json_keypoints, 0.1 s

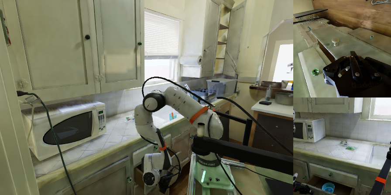R 307 -97 -262, 6 -80 -60, 29 59 -75, 0. Camera 48 813 581, 36 -90 -24, -93 -37 0
{"arm": {"points": [299.8, -1.7, -190.1, 303.9, -103.1, -254.9, 309.7, -91.3, -269.9]}}

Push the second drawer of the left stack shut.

{"arm": {"points": [359.3, -34.0, -185.3, 373.4, -137.5, -245.1, 378.9, -125.7, -260.8]}}
